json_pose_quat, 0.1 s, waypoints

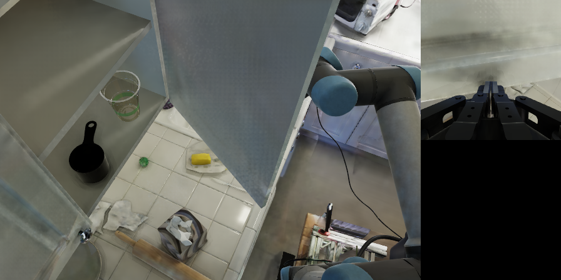R 433 -159 508, 66 56 -50, 65 -76 0, 1. Camera 327 313 1263, 15 -50 -85, -96 -29 0
{"arm": {"position": [0.433, -0.159, 0.508], "rotation": [0.174, -0.814, -0.300, -0.467], "gripper": 0.001}}

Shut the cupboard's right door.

{"arm": {"position": [0.448, -0.138, 0.508], "rotation": [0.157, -0.823, -0.272, -0.473], "gripper": 0.000}}
